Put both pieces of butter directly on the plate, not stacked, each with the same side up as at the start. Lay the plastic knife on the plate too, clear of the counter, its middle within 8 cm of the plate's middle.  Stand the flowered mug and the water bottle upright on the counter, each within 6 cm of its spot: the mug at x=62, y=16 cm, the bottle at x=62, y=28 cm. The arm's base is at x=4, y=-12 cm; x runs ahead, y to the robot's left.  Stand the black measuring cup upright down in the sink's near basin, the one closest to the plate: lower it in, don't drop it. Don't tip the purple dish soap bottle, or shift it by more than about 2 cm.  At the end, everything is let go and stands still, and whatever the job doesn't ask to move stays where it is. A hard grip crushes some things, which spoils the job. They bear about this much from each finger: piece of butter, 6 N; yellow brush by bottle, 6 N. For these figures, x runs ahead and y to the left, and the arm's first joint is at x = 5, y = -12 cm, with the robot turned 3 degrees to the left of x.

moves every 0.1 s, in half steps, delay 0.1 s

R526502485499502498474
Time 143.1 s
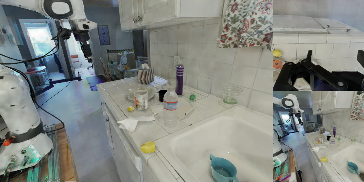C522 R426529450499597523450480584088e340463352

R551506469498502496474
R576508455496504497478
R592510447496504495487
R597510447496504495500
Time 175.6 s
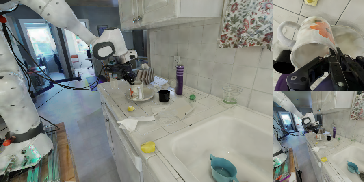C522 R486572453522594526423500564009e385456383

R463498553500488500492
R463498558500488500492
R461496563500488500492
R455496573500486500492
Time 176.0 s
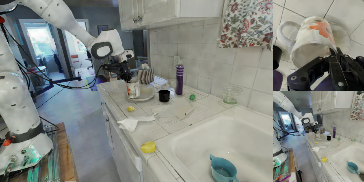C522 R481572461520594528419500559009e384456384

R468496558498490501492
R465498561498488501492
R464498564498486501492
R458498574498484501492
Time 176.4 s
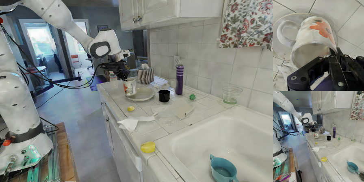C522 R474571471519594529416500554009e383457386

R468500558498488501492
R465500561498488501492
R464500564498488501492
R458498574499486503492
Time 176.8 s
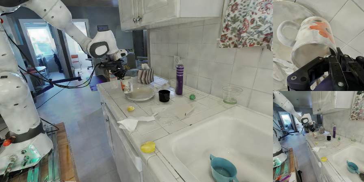C522 R468571480517594531412501547009e384457388

R468498558499488503492
R465498561499488503492
R461498563497486504492
R453498573497484504492
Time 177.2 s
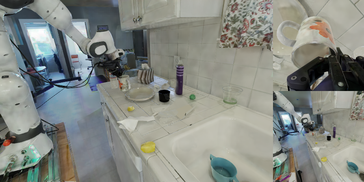C522 R462571491515593533409501541009e384458392

R463500558497488504492
R461502561495488504492
R459504562495486503492
R454502571495484503492
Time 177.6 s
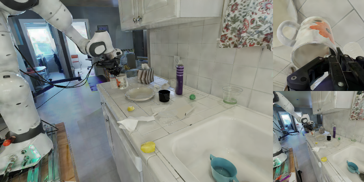C522 R457570499513593534406501535009e385459395

R464502555495488504492
R470522543495490504492
R481538529495494504492
R484548523495494504492
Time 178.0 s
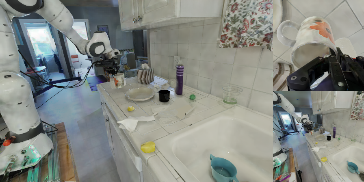C522 R450572508511593534404501529009e387460399

R489546523497494504492
R492538524
R496530520
R498524514
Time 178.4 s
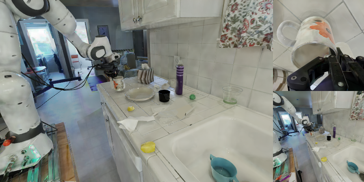C522 R449578510509594533404500528009e389462402

R500520509
R501518506
R501516506
R500516504
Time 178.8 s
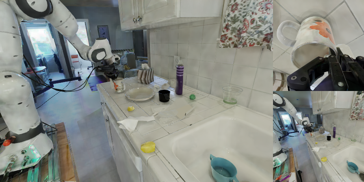C522 R449582511509594533404500528009e390463404

R498514505
R498510505
R497508504
R497508504
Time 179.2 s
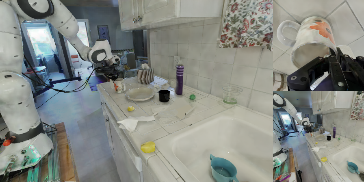C522 R449583511509594533404500528009e391464405

R497508504500496500530
R497508504500496500530
R497508504500496500528
R497510499498496501519
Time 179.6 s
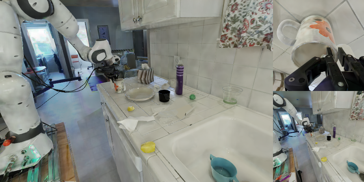C522 R449583512510594534404500527023e391464405

R499510498498498501511
R501508497
R503504496
hold
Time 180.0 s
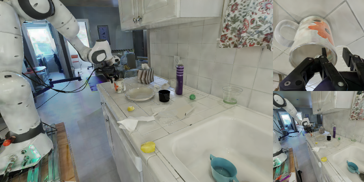C522 R448584512509594533403500526038e391464406

hold
hold
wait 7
R496458482
R493418463
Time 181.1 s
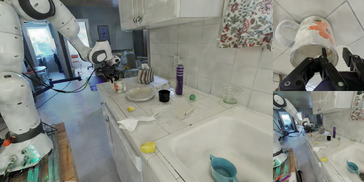C522 R449584512509594533403500526038e391464405

R502416435496502502514
R510426409493506503514
R514450396489508505511
R519482387489508505500
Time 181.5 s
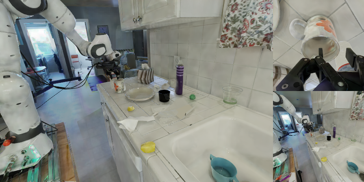C522 R452573504509594532404500529053e387460398

R521504388487508506500
R522516389487508506500
R524520393487508506500
R525518395487508506500
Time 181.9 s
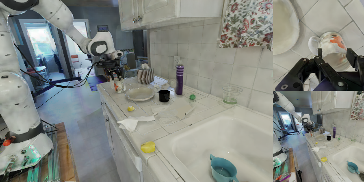C522 R457573492509596527405500533053e386459393

R525516395489508505500
R525514395489508505500
R525512395489508505500
R523512396487508506500
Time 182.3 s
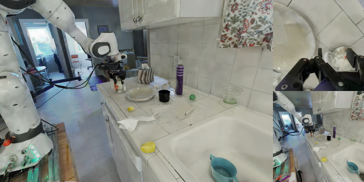C522 R464577478508597521407499537053e386458391

R523512396487508506500
R522512398489508505500
R522512398489508505500
R522512398490508507500
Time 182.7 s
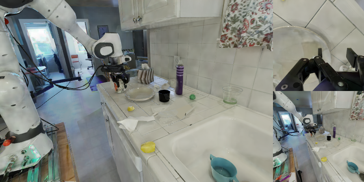C522 R470580464506599515409499542053e387458389

R523510400490508507500
R524510402490508507500
R524512402489508505500
R523514405489508505500
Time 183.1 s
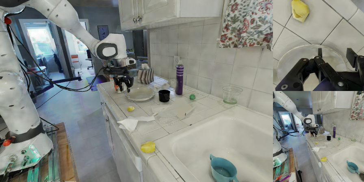C522 R476582450504599510411499546053e389458387

R521516410489508505500
R513512434492506506500
R509512445494504505500
R509512454494504505500
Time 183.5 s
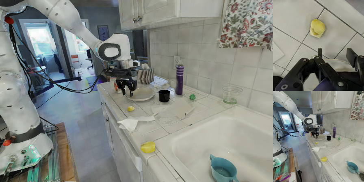C522 R481583438503600505413500550053e390458385

R509512458494504505500
R508512461494504505500
R509510467495502504500
R509506473495502504500
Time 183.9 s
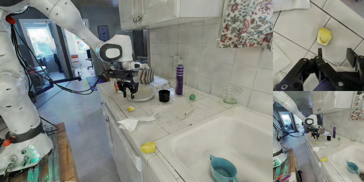C522 R482585432502600503415500552053e391458385

R507504477
R507504479
R508504480497500504500
R508504480
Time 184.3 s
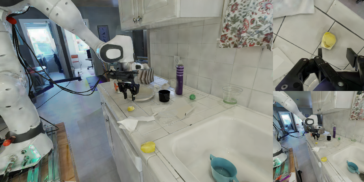C522 R484586429501600501415500553053e392458385

R506502486
R504502489
R502500495
R503500496
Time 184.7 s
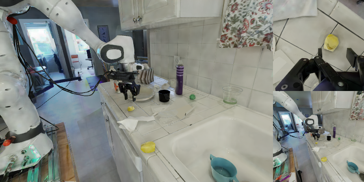C522 R484586427501600501415500553053e392458385

hold
hold
hold
hold
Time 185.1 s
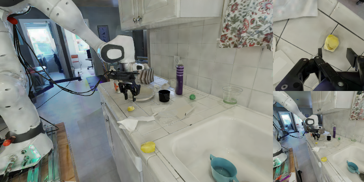C522 R484586427501600501415500553053e392459385

hold
hold
hold
hold
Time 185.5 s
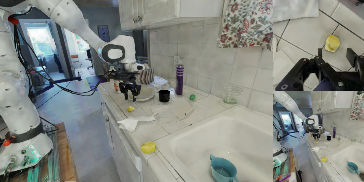C522 R485586427500600500415500553053e393459385

hold
hold
hold
hold
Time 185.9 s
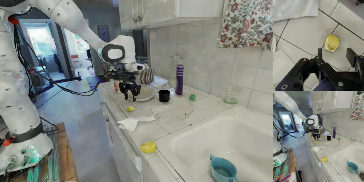C522 R485586427500600500415500553053e393459385

R492516506498514501500
R486532513498528501500
R486548513498526501500
R492556511499518498500
R498556505501512497500
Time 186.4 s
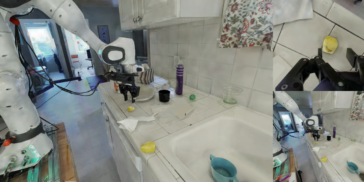C522 R483589428498600499419499559053e394459386

R500550504503508496500
R499540503503508496500
R498532505505508496500
R498526505505508496500
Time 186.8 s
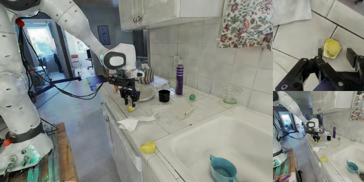C522 R483596428498600498420500560053e398461389

R498518505505506496500
R496514506505506496500
R496510506505506496474
R496506506505506496474
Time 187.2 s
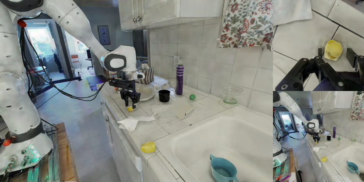C522 R484598428498600498420500560051e399462390

R496506506505506496477
R495506504505506496487
R494506505505506497500
R491504504504504498500
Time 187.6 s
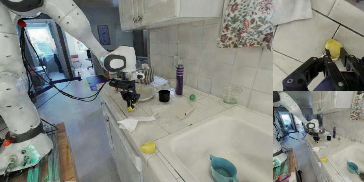C522 R484599428499600498421501561026e399462390

R493500503
R493498503
R495496503
R496496500
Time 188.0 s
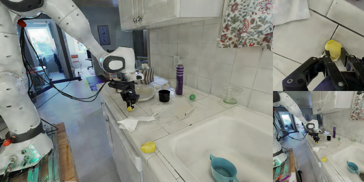C522 R483600429500600499422500562027e399462390

R499494498
R501494497
R501498497
R501504497
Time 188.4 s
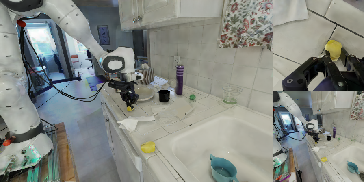C522 R483599429500600500422500563027e399462390

R501510497
R502516499
R503514501
R503512501
